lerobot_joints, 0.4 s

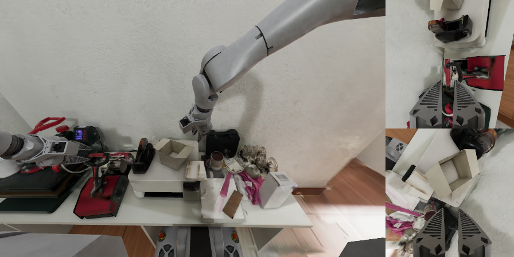R joints 64 -15 -127 -120 56 -44 25, 382 13 328, 44 8 -89, 74 53 41, 42. L joints 142 55 -74 -129 10 9 -56, 268 527 313, 64 5 -77, -77 -5 -64, 36. Base. Camera -115 25 703, 84 2 -54, 1 -100 -1
{"right_j1.pos": 64.2, "right_j2.pos": -15.4, "right_j3.pos": -127.0, "right_j4.pos": -119.7, "right_j5.pos": 56.0, "right_j6.pos": -44.3, "right_j7.pos": 24.8, "right_grip.pos": 35, "left_j1.pos": 142.0, "left_j2.pos": 54.6, "left_j3.pos": -74.1, "left_j4.pos": -129.2, "left_j5.pos": 10.0, "left_j6.pos": 9.1, "left_j7.pos": -56.2, "left_grip.pos": 30, "forward.pos": 0.0, "left.pos": 0.0, "turn_left.pos": 0.0}

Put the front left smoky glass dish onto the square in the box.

{"right_j1.pos": 66.5, "right_j2.pos": -18.5, "right_j3.pos": -134.4, "right_j4.pos": -120.2, "right_j5.pos": 46.6, "right_j6.pos": -34.7, "right_j7.pos": 31.3, "right_grip.pos": 49, "left_j1.pos": 142.0, "left_j2.pos": 54.6, "left_j3.pos": -74.1, "left_j4.pos": -129.2, "left_j5.pos": 10.0, "left_j6.pos": 9.1, "left_j7.pos": -56.2, "left_grip.pos": 31, "forward.pos": 0.0, "left.pos": 0.0, "turn_left.pos": 0.0}
